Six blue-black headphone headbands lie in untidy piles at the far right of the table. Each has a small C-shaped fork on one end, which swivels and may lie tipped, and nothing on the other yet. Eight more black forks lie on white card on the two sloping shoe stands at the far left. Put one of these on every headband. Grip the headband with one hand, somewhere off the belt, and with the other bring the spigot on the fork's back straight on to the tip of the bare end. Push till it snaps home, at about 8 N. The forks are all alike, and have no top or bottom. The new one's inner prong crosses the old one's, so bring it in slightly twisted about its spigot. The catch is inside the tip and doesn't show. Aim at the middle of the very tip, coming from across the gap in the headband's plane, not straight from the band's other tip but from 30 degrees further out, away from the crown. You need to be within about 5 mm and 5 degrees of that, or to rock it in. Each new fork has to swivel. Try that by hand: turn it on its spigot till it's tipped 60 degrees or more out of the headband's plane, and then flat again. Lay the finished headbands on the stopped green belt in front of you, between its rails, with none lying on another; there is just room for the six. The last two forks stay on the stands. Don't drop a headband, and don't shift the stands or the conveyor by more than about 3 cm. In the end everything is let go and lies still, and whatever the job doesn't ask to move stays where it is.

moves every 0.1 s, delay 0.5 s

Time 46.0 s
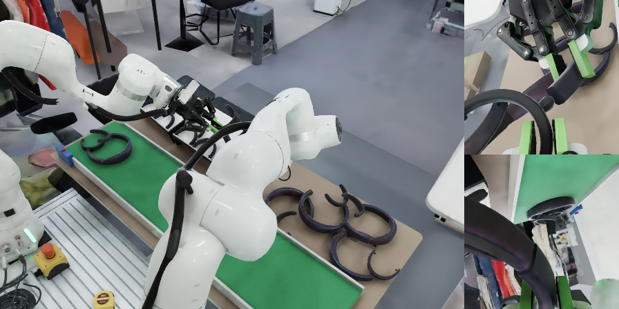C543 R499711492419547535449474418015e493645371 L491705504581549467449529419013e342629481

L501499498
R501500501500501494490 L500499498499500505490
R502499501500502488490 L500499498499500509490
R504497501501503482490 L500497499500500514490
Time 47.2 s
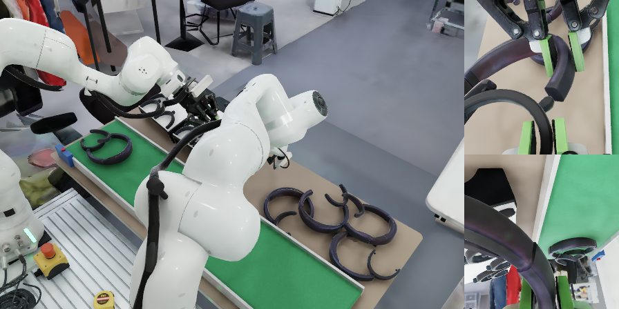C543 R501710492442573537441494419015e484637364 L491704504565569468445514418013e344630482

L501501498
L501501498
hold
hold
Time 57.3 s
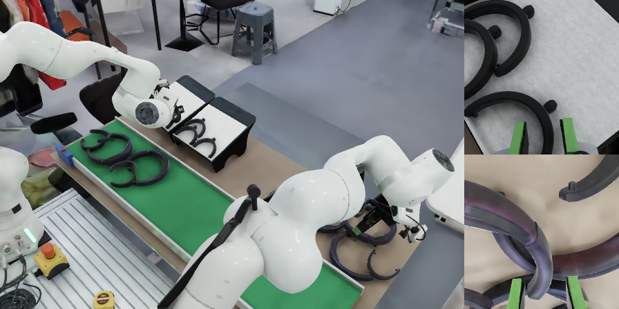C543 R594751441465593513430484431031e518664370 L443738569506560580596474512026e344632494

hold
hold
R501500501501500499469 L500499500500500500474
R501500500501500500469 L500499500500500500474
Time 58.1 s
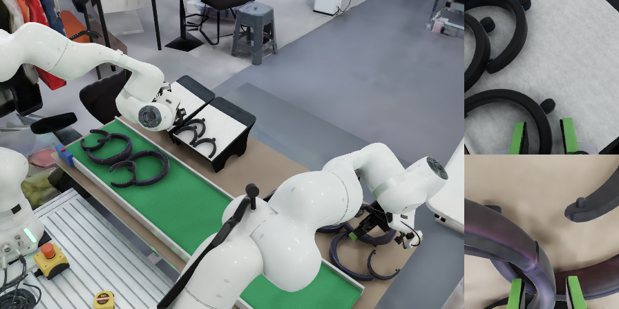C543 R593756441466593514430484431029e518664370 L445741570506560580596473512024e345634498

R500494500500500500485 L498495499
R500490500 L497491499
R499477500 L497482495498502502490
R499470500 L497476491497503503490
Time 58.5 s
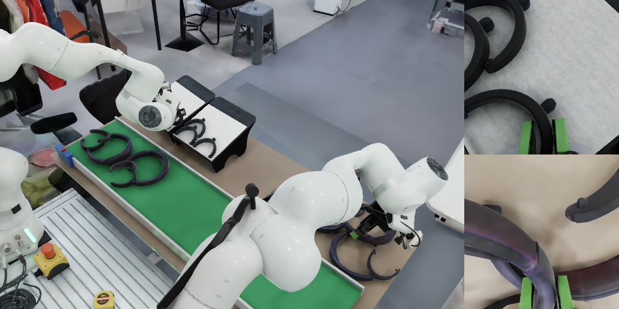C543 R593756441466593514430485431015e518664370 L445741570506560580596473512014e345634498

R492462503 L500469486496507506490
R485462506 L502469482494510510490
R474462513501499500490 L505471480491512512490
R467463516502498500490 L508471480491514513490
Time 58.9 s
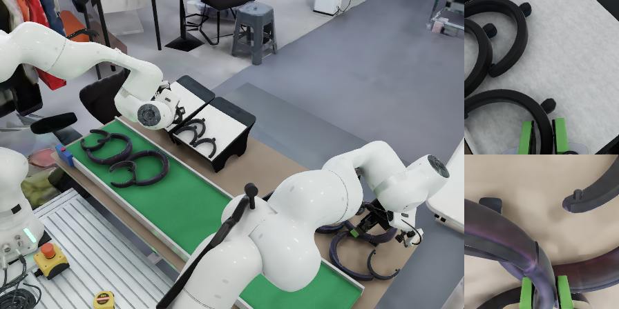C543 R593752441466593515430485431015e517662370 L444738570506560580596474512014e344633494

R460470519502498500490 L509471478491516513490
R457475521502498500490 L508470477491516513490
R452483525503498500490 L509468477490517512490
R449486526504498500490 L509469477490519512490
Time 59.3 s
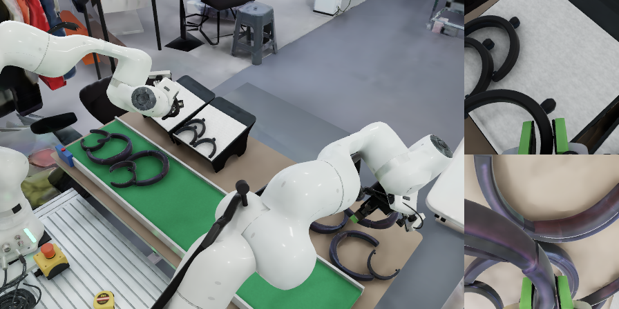C543 R589737444466593515430485430015e513657368 L445726563508566574599486502014e340629482

R447489527505498500490 L510476475489522513490
R447488527505498500490 L510480473489524513490
R447488528505498500490 L512488471488527512490
R447488528505497500490 L512492471488528511490
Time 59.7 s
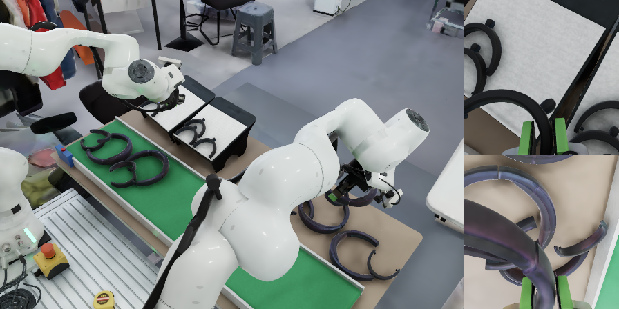C543 R572723453465592517433488427015e503647366 L449713554511577563598504478014e337627471

R448488528505497500490 L512496471488530509490
R448488527504498500490 L513494470488531507490
R448487527504498500490 L512494470489531505490
R447487528505498500490 L512494471489531504490
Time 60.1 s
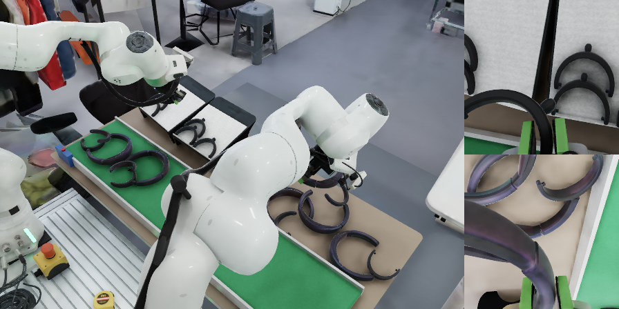C543 R549718465464591522436493424015e493640363 L453703542514587547582516445014e334627468

R451488527505498500490 L514495472490531502490
R455489524504498500490 L514495474490532500490
R468492517503499500490 L517499480490532498490
R479495512 L520503486490531496490
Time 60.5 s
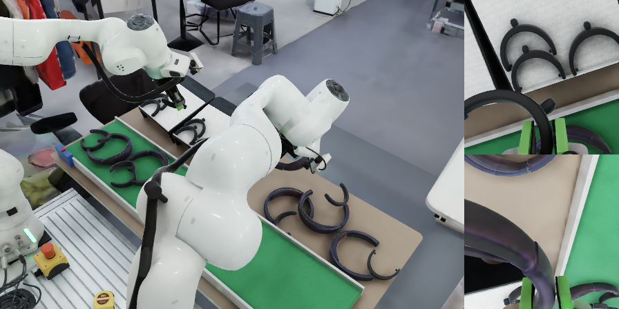C543 R526712477462589526440498420015e485636361 L458700529519595524546513412014e334627470

R493498504 L525506493492528495490
R498499502 L528507494493525494490
L529505493495518495490
L530505492496512497490
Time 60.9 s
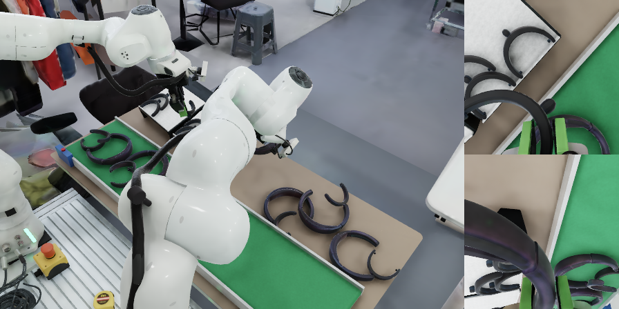C543 R505707488462587530443503418015e480634361 L464698517522597500499500400014e337628475

L529504491498507498490
L527503492499504499490
L519501496
L513501497500502500490
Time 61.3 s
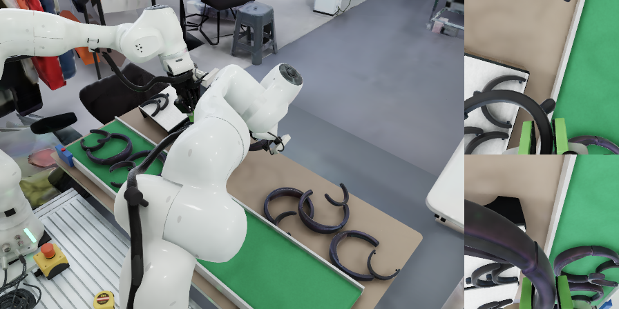C543 R502706490462587530443503418015e479634361 L474701512526594479460491409014e344630484

L505500499
L502501501
hold
hold
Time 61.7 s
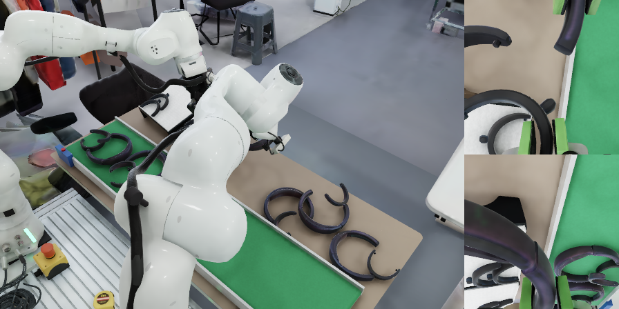C543 R502706490462587530443503418015e479634361 L485703509526593474451489413014e352635491

hold
hold
hold
hold
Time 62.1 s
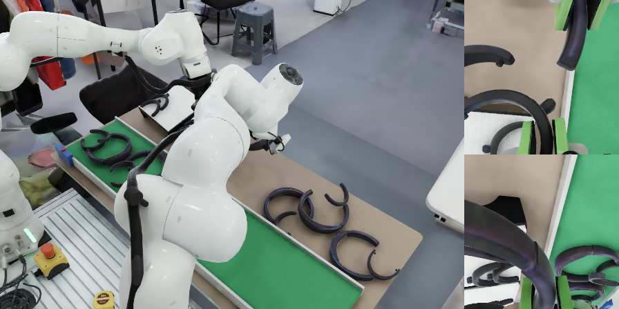C543 R502706490462587531443503418015e479634361 L487703508526593473450489414014e354636492

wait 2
L503499499
L506497497
L508497494
L509497492
L506499490
L502500491
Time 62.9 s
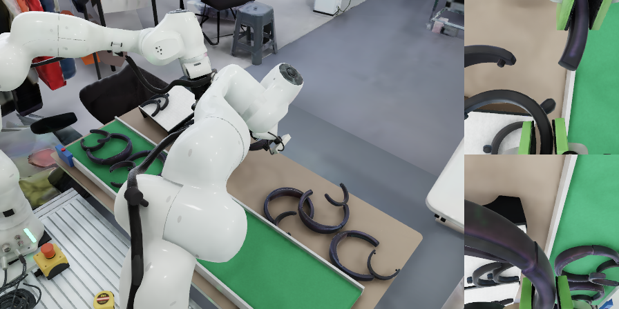C543 R502706490462587531443503418015e479634361 L487703508526593473450489414014e355636492

R500499503 L500501492
R500499506 L499501491
R500499510500501501490 L500502489
R500498512500502501490 L500502487
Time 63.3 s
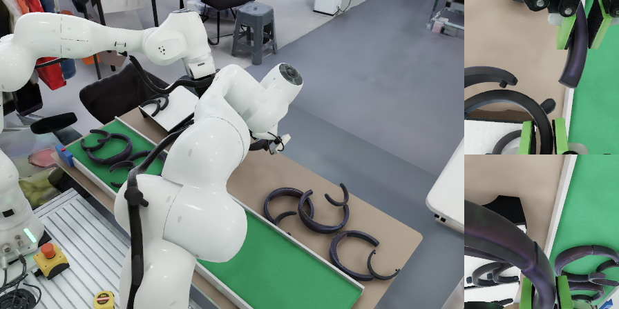C543 R502706490462587531443503418015e479634361 L491702505526593473450489414014e357637493

R500498510 L500501489
R499497508 L500500489
R499497507 L500501488
R499498507 L500501488
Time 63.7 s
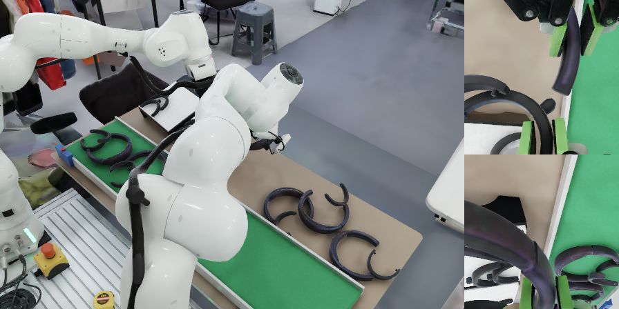C543 R502706491461587530443503418015e479634362 L491702504526593474450490414014e357637492

R499498507 L500501488
R499498507 L500501488
R499498507 L500501488
R499498507 L500501488
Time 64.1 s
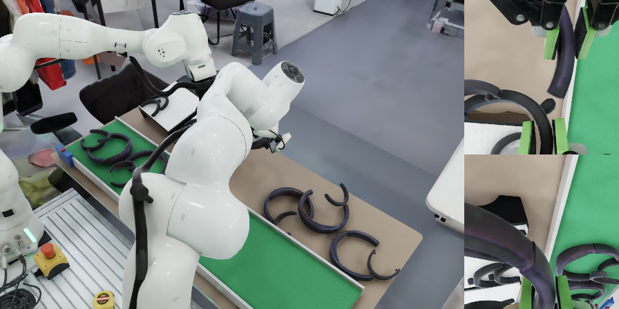C543 R502706492461587529442501418015e480635363 L491702504526593475450491414014e356637492

R499498505 L500501490
R500498504 L500500493
R500499502 L500500495
R500500501500500500490 L500500498
R500500500 L500500500500500500490
R500501498 L500499502
R500501498
R500501498
R500501498
R500501498
R500501498
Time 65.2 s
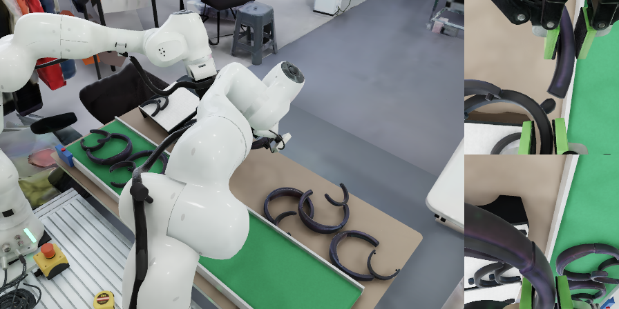C543 R502706492461587529442501418015e480635363 L491702504526593474450490414014e357637492

R500501497
R500501497
R500501498
hold
L500500502
R500502499500499505490 L500501501500501495490
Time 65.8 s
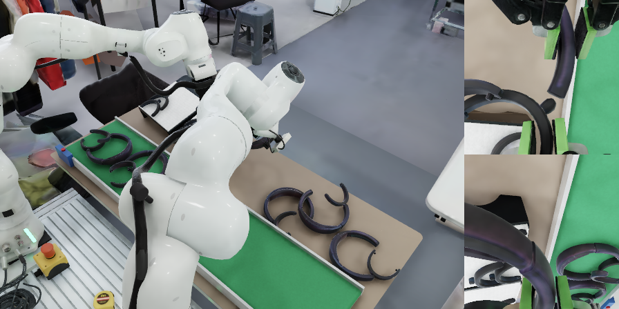C543 R502706492461587530442501418015e480635363 L491702504526593475450490414014e357637492

R499503500500498510490 L500502501500501490490
R499504501500497515490 L499503500500501485490
R498504502499497517490 L499503499501501483490
R497504502499497519490 L500503499500502480490
R497505502500497520490 L500503498500502479490
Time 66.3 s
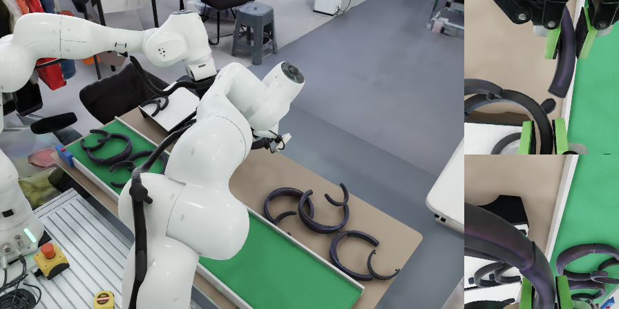C543 R502706491460587530442501419015e480636363 L491702504527593474450491414014e356637492

R496505502500497521490 L500503499500502479490
R496504501500497521490 L501502498500502479490
R497503501500497519490 L502501498499502480490
R497503502500497517490 L502501499499502481490
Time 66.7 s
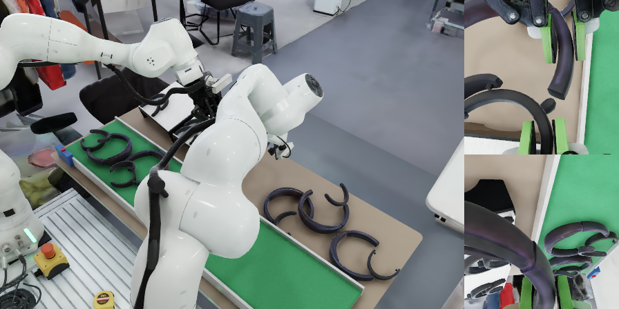C543 R501708492441576528445489417015e486640367 L491702504545585474447502415014e348632486

R497502502500498514490 L502500499500502484490
R497501501500498512490 L502500499500501486490
R499500500500499506490 L502499498499501493490
L501498498
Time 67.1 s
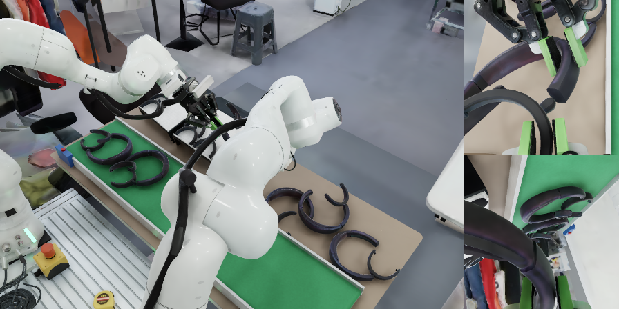C543 R500710492420554526454473415015e495648373 L491704504568568472448519417014e343629480

L501498499
L501499498
L501500498
L501500498
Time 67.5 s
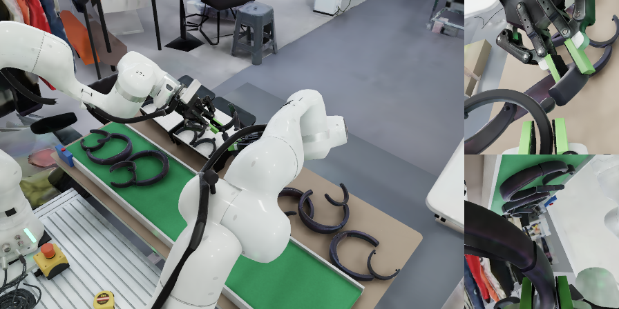C543 R499711492410537524462465414015e501654377 L491704504580553471451529418014e342629479

hold
hold
hold
hold
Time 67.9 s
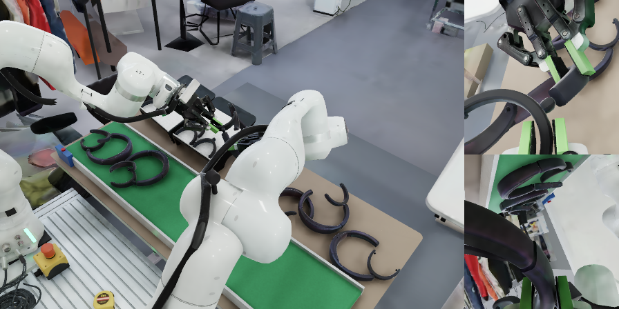C543 R499711492410537524463465414015e501655377 L491704504580552470451529418014e342629479

hold
R501499501500501494490 L501499499500499504490
R502499501500501488490 L500499499500499509490
R503496501500503481490 L500497499501499513490
R502496500500503479490 L499498498500499515490
R502497500500504476490 L499499498500498517490
R503496500500504475490 L500499499500498518490
R502496500501504476490 L501499499500499517490
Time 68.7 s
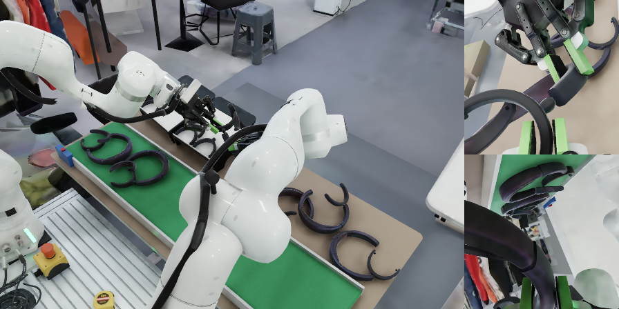C543 R500711492412542524461467414015e500653376 L491704504578555471450527418013e342629479

R502496500501504478490 L501498498500499516490
R501497500500503482490 L500500498500499513490
R501497499500503484490 L501499498500499511490
R500499500500502492490 L501500498499499506490
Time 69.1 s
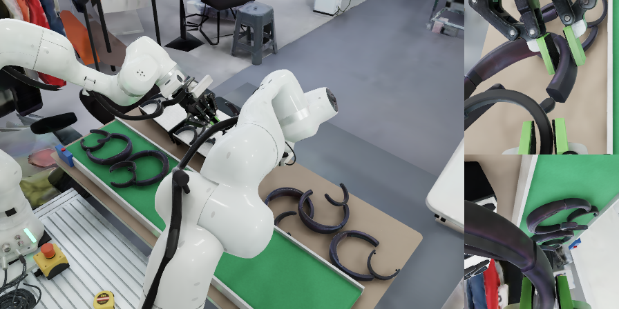C543 R501708492431568526450482416015e491644371 L491703504565571473448516416013e343629481

L501500498
L501500498
L501500498
L501499498
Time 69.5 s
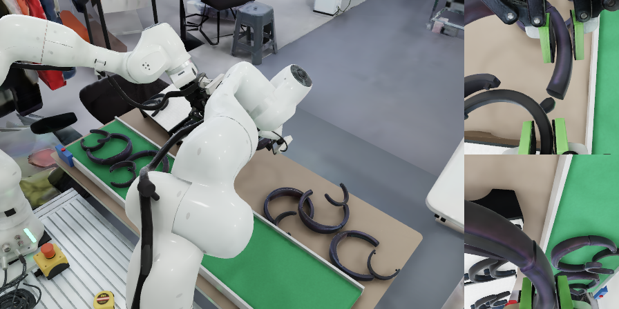C543 R502706492456585529443499418015e482637365 L491702504549583474447505415013e346631485

L501499498
L500499498
hold
hold
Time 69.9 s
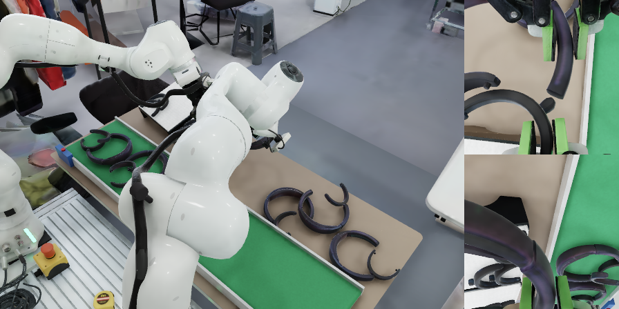C543 R502706492461587529442502418015e480635363 L491703504545585474448502415013e348632486

hold
hold
L501500499500501500514
L501499499500501500512
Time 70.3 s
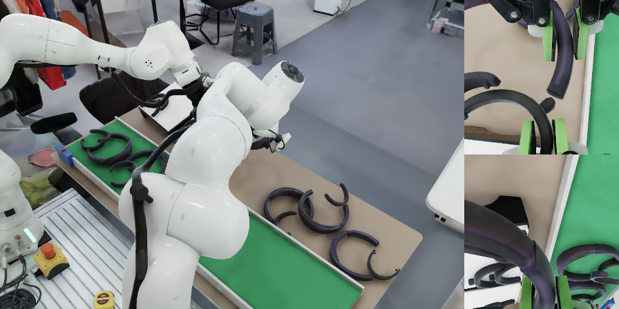C543 R502706492461587529442501418015e480635363 L491703504546585474448502415013e348632486

L500499499500500500512
L500499499500500500510
R501498500 L497498503
R501497499 L497491504
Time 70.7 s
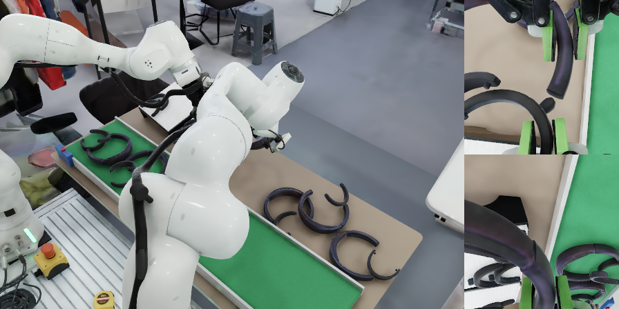C543 R502706492461587529442501418015e480635363 L491703504546585474448502415013e348632486

R501498499 L493478506500499501500
L487471510500497502500
L476477522500491504500
L470486529499486506500
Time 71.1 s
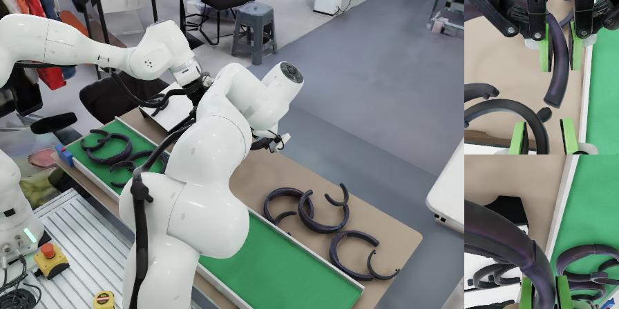C543 R502707492461587529442501418015e480636364 L491701503546585474447502415025e347632485

R493504495500496498490 L466501534500479508500
R486507490500492496490 L468508534500474510500
R471516480499485493490 L471514531501469509500
R462521474499479491490 L474515531501466508500
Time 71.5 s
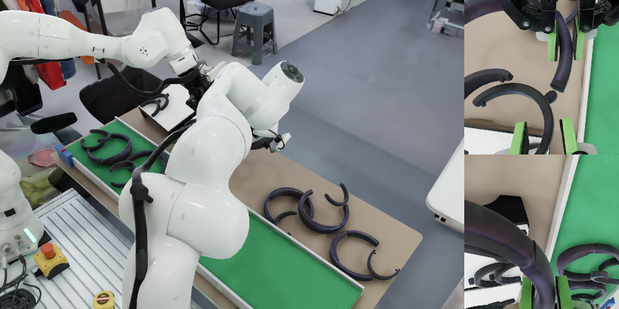C543 R502706492461587529442501418015e480635363 L488692507546585476451501413025e344630483

R455526469498476490490 L474516530502465506500
R456526469499474491490 L475515529502465505500
R458528470498476493490 L475515531503465502500
R462531472498478494490 L475515530504464501500
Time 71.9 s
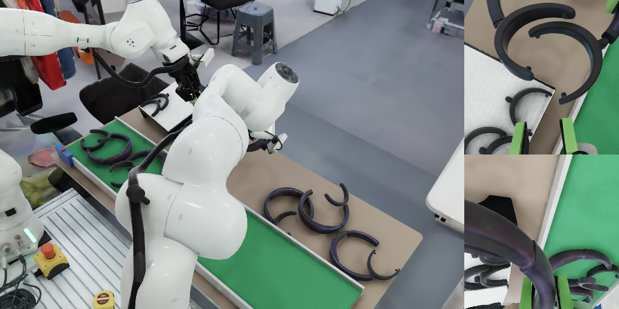C543 R497709489461589525451503413015e478634362 L475692521541590489484496401025e338628478

R466534476499482495490 L476514528505466499500
R469537478499485496490 L477513526506469498500
R478537483499488497490 L483510520505478497500
R483537488499491498490 L489507513503486498500
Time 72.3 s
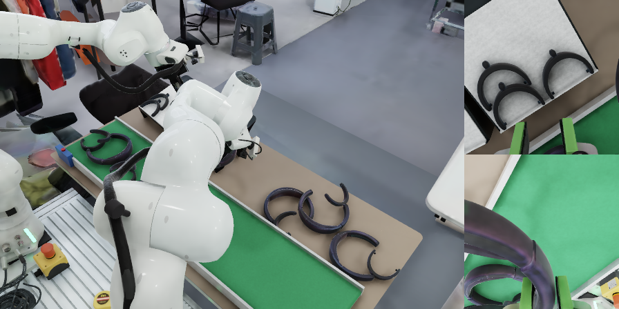C543 R478719476466594509486504401015e472631356 L464698534534594510537497407025e335627474

R492534496500495499490 L495502506501494499500
R497533499 L498500503
R501525502
R500520501
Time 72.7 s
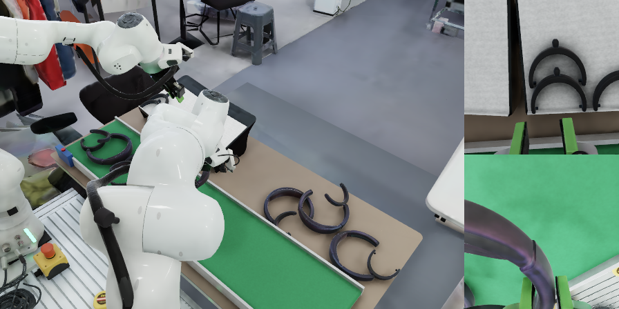C543 R463734465471596497513501401015e469630355 L454703546526592530576500435025e333627471

R499511502
R499507501
R500502502
hold
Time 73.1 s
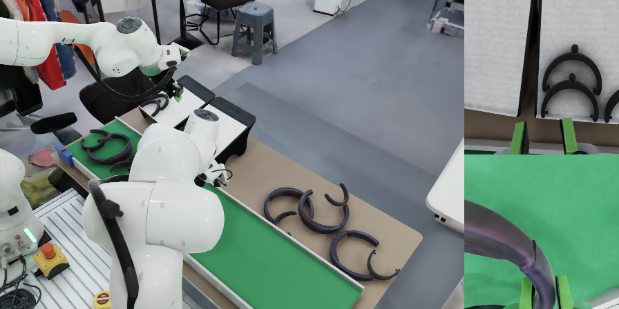C543 R459748463472596495519500402015e469632359 L453704548524591534581500442025e333627470

hold
hold
hold
hold
